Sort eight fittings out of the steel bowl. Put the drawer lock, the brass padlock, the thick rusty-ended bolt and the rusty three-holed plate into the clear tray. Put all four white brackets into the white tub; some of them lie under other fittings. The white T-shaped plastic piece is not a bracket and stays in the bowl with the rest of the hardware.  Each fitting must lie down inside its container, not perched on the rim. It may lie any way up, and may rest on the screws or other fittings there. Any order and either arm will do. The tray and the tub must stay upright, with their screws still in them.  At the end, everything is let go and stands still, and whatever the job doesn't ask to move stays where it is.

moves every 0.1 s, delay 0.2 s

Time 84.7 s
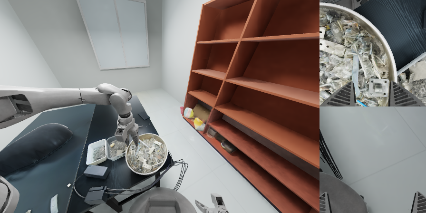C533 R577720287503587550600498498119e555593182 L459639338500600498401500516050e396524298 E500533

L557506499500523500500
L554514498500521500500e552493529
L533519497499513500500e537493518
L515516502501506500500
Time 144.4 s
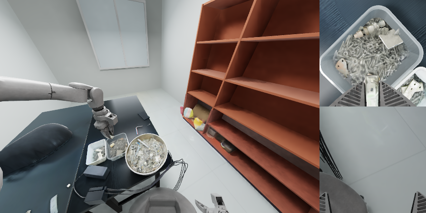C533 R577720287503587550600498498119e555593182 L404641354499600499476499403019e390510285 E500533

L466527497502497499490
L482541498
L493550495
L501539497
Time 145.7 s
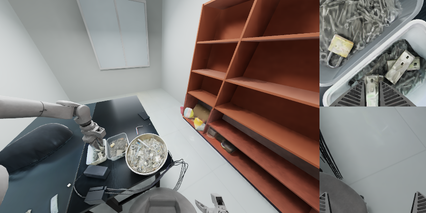C533 R577720287503587550600498498119e555593182 L388664349499600499481499402019e389519287 E500533

hold
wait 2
L501500500500500500514
L501500500500500500512
L500500500500500500511
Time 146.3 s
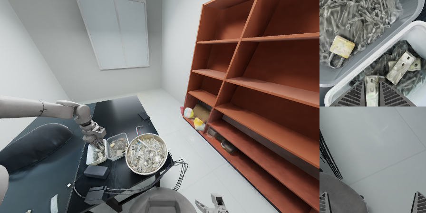C533 R577720287503587550600498498119e555593182 L388663349500600499481499402019e389519288 E500533

hold
hold
hold
hold
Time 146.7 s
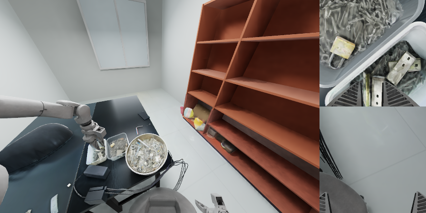C533 R577720287503587550600498498119e555593182 L389663349500600499481499402029e389519287 E500533

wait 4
L500494500
L500488500
L499473500
L498461500
L498453503
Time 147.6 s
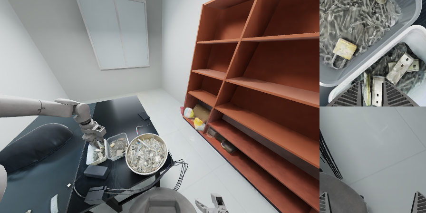C533 R577720287503587550600498498119e555593182 L389658349500600498481498402029e387516284 E500533

L498452504
L499465504
L499478504
L498491500e502491498
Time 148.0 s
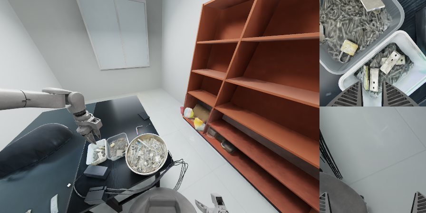C533 R577720287503587550600498498119e555593182 L389643349500600499481499402029e385512278 E500533

L497497500e503492501
L500496504
L500498502
hold
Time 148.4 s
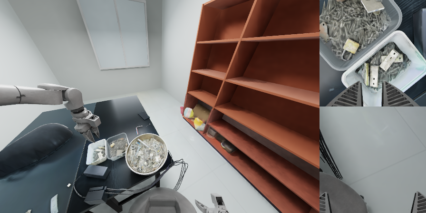C533 R577720287503587550600498498119e555593182 L388639349500600499481499402029e385509276 E500533

hold
hold
hold
hold
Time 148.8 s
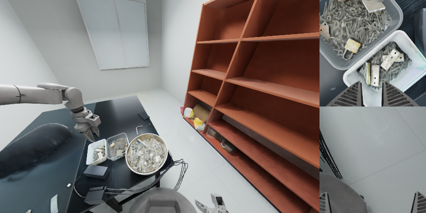C533 R577720287503587550600498498119e555593182 L388639349500600499481499402029e385509276 E500533

hold
hold
hold
hold
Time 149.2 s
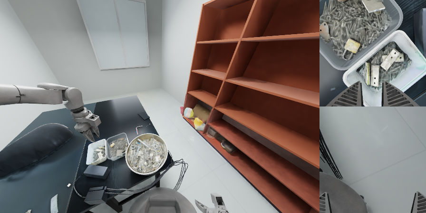C533 R577720287503587550600498498119e555593182 L388639349500600499481499402029e385509276 E500533

hold
hold
hold
hold
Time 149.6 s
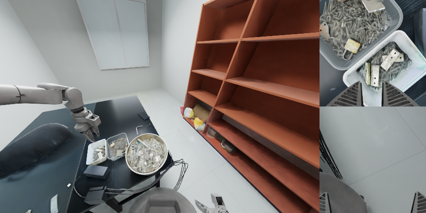C533 R577720287503587550600498498119e555593182 L388639349500600499481499402029e385509276 E500533

done
